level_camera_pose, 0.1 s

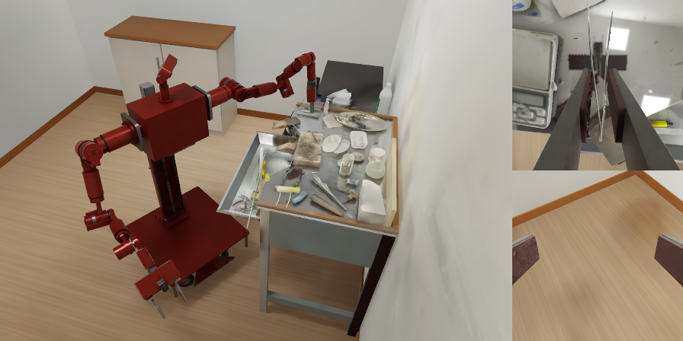R -329 1374 740, 50 66 -56, -75 -1 -67, 94. L 308 1062 1726, 12 99 -2, -16 0 -99, 12. Base. Head 47 37. Camera 1142, 0 66 75, 100 0 0
R418844435550566444425499433094 L577765681512599498484500401012 B500500500 E500500

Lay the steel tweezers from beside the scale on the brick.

L578763675514599496467501406000
